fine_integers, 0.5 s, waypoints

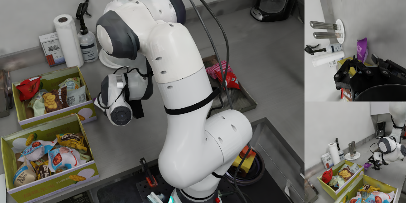R 553 90 87, 75 -10 -66, -65 11 -75, 57. Camera -301 267 1103, 59 -25 -76, -40 -92 -1
55260,9019,8677,-15908,18588,-8324,5679

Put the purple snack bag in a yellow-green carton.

56854,8938,6455,-16002,18618,-8316,5721
